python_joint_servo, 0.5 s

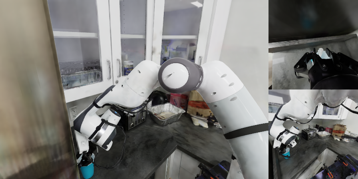R joints 25 40 19 -108 73 171 48, 530 472 137, 18 59 -79, 97 3 25, 50. Camera -89 473 738, 82 -46 -34, -48 -87 0
arm.servo_j([0.440, 0.699, 0.329, -1.885, 1.281, 2.985, 0.843])
arm.gripper.move(0.050)

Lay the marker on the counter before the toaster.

arm.servo_j([0.441, 0.702, 0.328, -1.884, 1.278, 2.985, 0.845])
arm.gripper.move(0.000)
